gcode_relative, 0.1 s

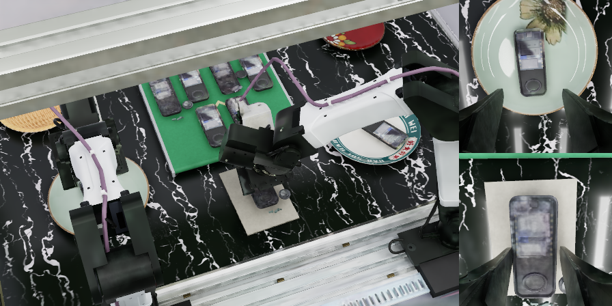R 219 5 51, 57 -1 -82, 1 -100 2, 46. L 291 308 117, 56 1 -83, 1 -100 0, 64. Camera -522 323 1198, 57 -20 -80, -33 -94 0

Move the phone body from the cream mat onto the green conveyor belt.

T1 G91 G1 X22.3 Y-13.5 Z5.9 A0.0 B0.0 C0.0 S1.3
T2 G91 G1 X0.0 Y0.0 Z0.0 A0.0 B0.0 C0.0 S64.3
